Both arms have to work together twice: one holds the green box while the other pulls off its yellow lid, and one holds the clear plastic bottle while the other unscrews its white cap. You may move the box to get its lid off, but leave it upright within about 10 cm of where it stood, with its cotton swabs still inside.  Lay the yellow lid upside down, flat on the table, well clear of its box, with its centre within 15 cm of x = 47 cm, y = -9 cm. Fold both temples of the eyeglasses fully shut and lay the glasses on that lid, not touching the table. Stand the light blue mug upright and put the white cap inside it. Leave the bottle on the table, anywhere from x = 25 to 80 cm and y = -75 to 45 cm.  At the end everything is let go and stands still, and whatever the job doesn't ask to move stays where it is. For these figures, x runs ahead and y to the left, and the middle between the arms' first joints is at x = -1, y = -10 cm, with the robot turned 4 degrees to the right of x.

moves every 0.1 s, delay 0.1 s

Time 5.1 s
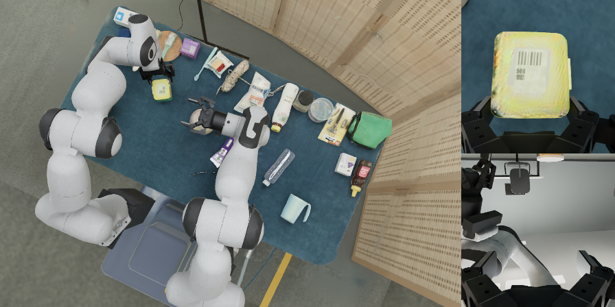C583 R455794327405491529471500404085e496713228 L425836367505593462401500487074e396717290

L499500499501496500490
L498498498501492501490
L495497496503477501490
L492497494505463502490
L489498490504455500490
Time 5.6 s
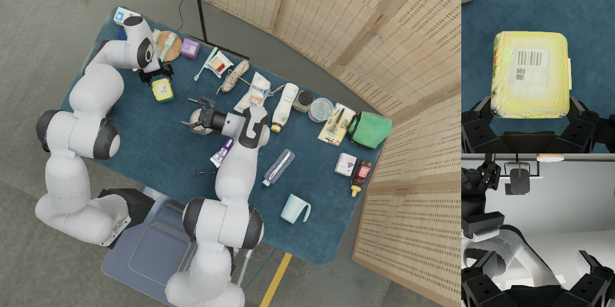C583 R455794327405491529471500404085e496713228 L423836367514594469411499454074e394713287

L490498488502451499490
L492499491500456497490
L493499492499462496490
L498500495499478497490
L500502497500491499490
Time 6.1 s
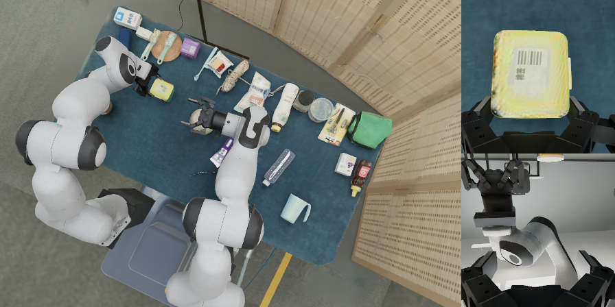C583 R455794327405491529471500404085e496713228 L418836363534593487464500407074e390704280

L502502499499497500490
L501502499
L501502499
L501502499
L501502499
L501502499
L501502499
L501502499
L501501499500500499514
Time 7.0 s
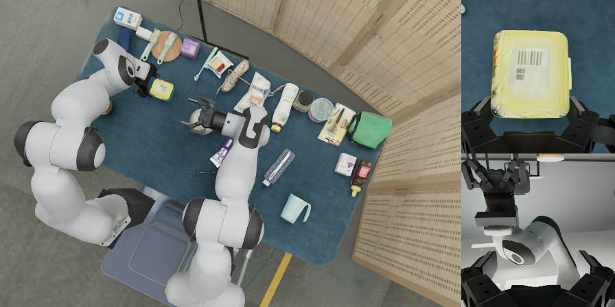C583 R455794327405491529471500404085e496713228 L418836363535593487466500406074e390703279

L500501499500500499511
L500501499500500500511
L501499500500500500506
L503500500496500490500
L504504498492500480500
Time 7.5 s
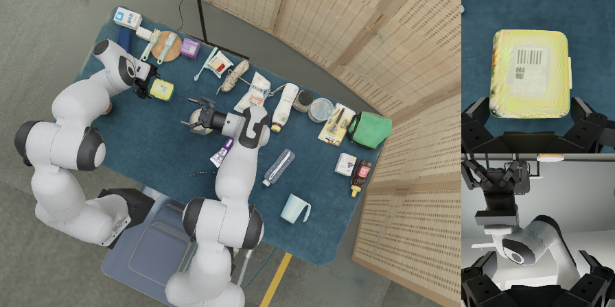C583 R455794327405491529471500404085e496713228 L420837362539591485466499406085e388705282

L502508500491500474500
L503508501492500476500
L510505500492500476500
L508505501492500476500
L504506501492500476500
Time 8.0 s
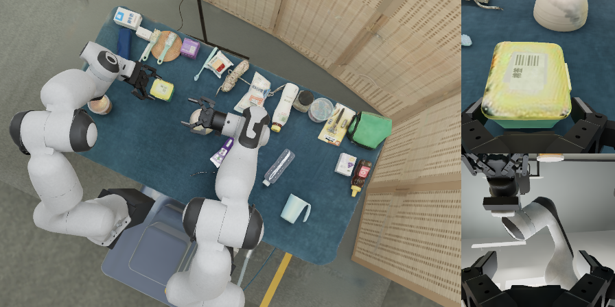C583 R455794327405491529471500404085e496713228 L422841361574561473466499406085e378716293

L503506501492500476500
L504502502495500486500
L502500503499500496500
L503495502
L502496499
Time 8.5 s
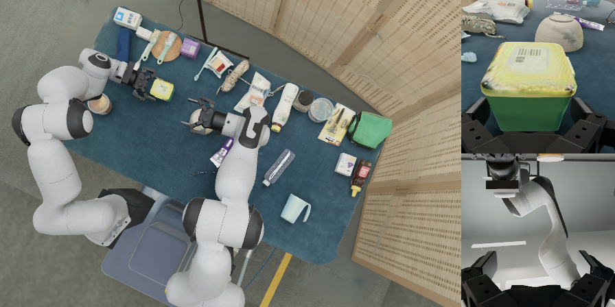C583 R455794327405491529471500404085e496713228 L423841361586542470466500406085e370727300

L498502498
L498501499
hold
hold
hold
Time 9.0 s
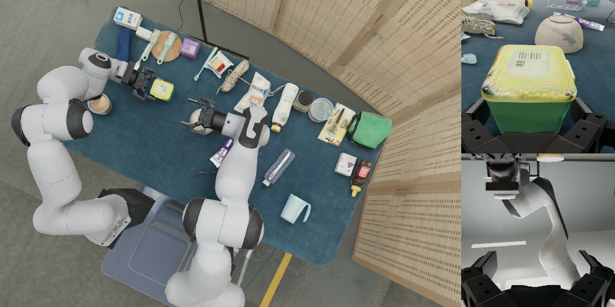C583 R455794327405491529471500404085e496713228 L423842361586542470466500406085e371726300

hold
hold
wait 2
L500500500500501500460
L500500500500500500460
L501500501500500500460
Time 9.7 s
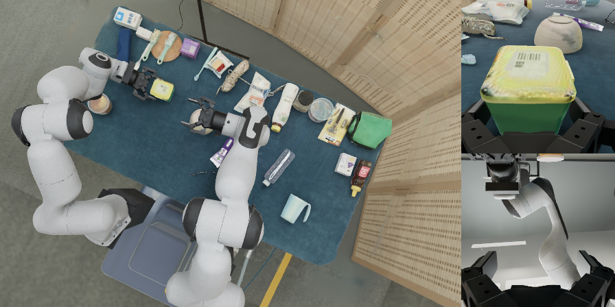C583 R455794327405491529471500404085e496713228 L423842361585542469466500406073e371726300

L501501501500500500460
L502501500500500500460
L502501500500500500460
L502490500500500500460
L501479501
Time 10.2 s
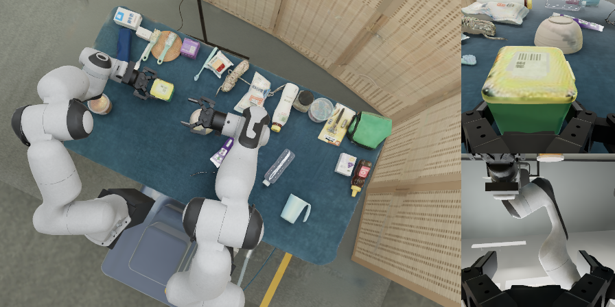C583 R455794327405491529471500404085e496713228 L423841361585542469466500406069e371724299

L501464499
L501458496
L505462486499500497490
L508467479498499495490
L515474467497498492490
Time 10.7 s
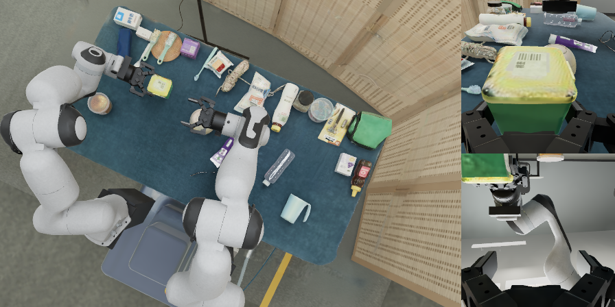C583 R455794327405491529471500404085e496713228 L425822357587538469466500406069e371713291

L519475460497497490490
L523475454497497489490
L522476454497497489490
L517481464497498491490
L512486474498498493490
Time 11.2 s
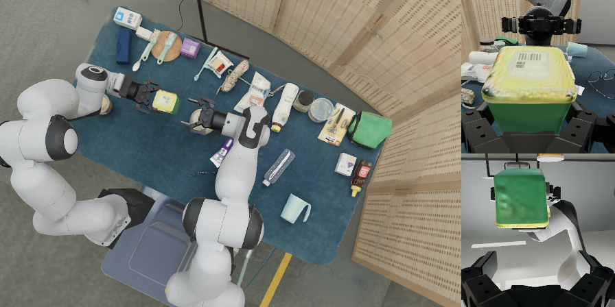C583 R455794327405491529471500404085e496713228 L436810335593520471470499405069e371703282

L506493489499499497490
L502496497
L500498502
hold
hold
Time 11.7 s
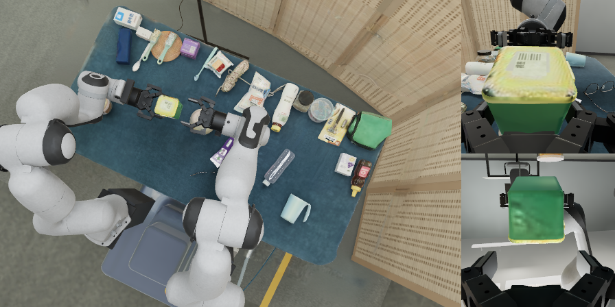C583 R455794327405491529471500404085e496713229 L438809332594518471471500404069e371701280

hold
R489504503
R478507507
R473509509
R477508509
R485506507
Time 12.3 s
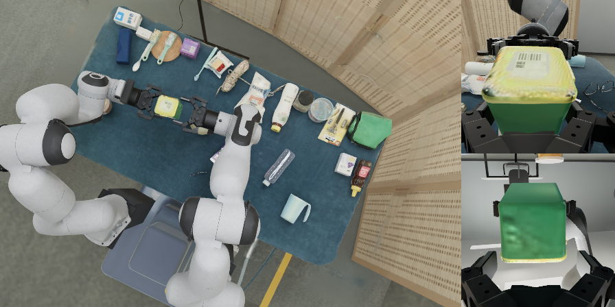C583 R445797329404491528472500404085e493715230 L437808332594518471471499404069e371701280

R486505506
R485505507
R485505507
R492503505
R498502502
